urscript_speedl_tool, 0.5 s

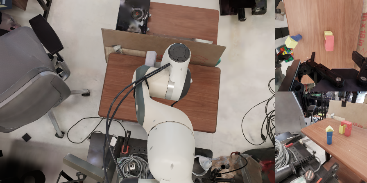R 127 1052 272, -1 100 0, 16 0 99, 88. Camera 1239, 0 98 21, 100 0 0

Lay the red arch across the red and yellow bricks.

speedl(in_tool([-0.001, 0.000, -0.001, 0.00, 0.00, 0.00]), a=5)
rq_move(1)
